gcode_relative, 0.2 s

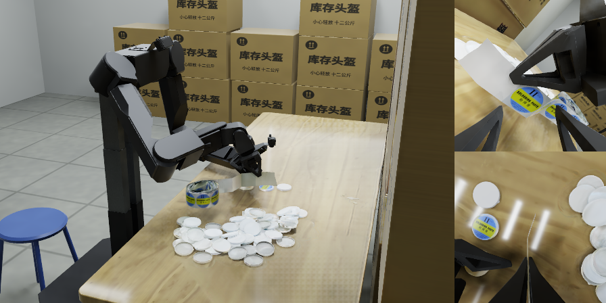R 477 -63 101, 38 19 -91, 42 -91 -2, 1. L 434 -42 87, 42 -91 0, -64 -30 71, 61. Camera 941 -1668 792, -32 88 -34, 94 34 0

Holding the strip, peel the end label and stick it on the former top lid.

T1 G91 G1 X0.9 Y-0.8 Z2.1 A-0.2 B-0.2 C0.1 S0.0
T2 G91 G1 X-1.0 Y-1.1 Z0.8 A0.0 B0.0 C-0.1 S60.1
